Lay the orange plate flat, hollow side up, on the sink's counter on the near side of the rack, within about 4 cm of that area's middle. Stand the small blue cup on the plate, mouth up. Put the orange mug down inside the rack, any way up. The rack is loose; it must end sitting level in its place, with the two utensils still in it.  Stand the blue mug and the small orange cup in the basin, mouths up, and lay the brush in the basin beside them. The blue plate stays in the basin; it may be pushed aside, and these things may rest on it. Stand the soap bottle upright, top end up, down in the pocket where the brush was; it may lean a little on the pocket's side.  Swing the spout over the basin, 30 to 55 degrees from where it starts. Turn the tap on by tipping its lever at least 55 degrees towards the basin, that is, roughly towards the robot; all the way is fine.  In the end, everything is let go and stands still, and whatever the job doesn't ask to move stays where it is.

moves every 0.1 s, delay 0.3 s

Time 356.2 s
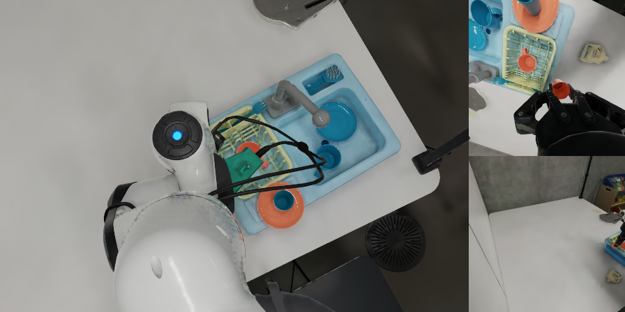C576 R488736305501599510432509428041e501584227

R530481490506498503490
R531481491506497502490
R533481492506497502490
R538480492506497502490
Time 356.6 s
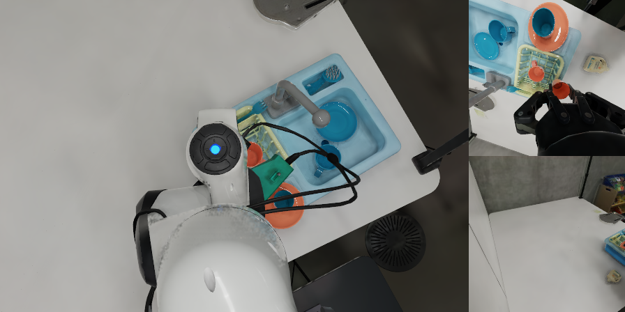C576 R499733302500599513433510427041e508580224

R531482494505498502490
R533482495505498502490
R534482496506497502490
R539482496506497502490
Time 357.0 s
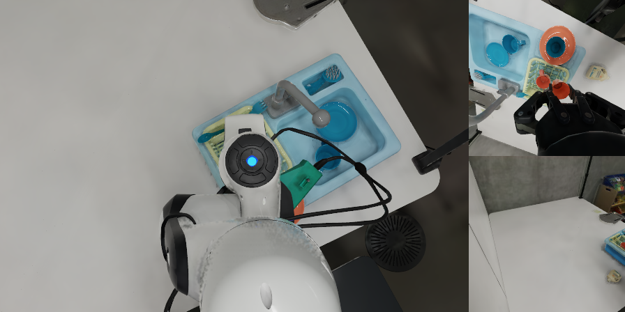C576 R510730299500599515434511425041e514578221

R532484497505497501490
R534484499505497500490
R536484501505497500490
R541485502504496500490
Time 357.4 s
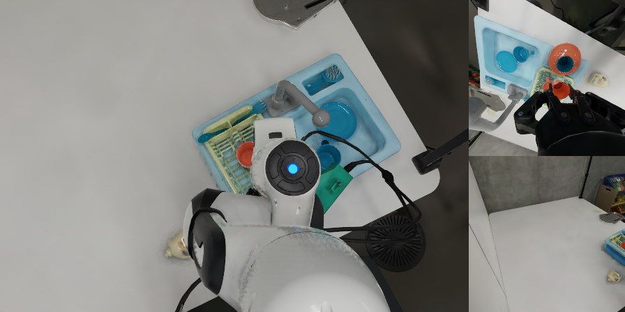C576 R521727298498599516436511424041e520576218

R533487502503497500490
R534488505502496499490
R535489508501495499490
R540489513501494499490
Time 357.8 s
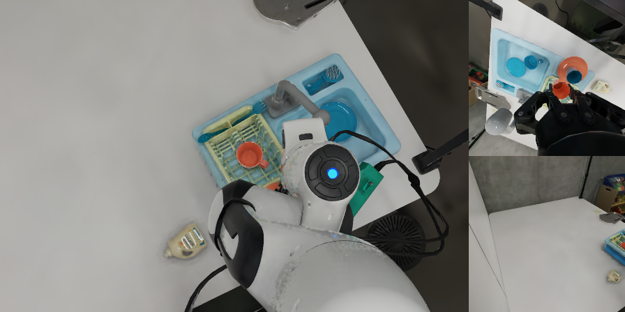C576 R533725298498598518439513422041e524575216

R534490513501496500490
R536492518499495499490
R537496522498494499490
R541499527497493498490
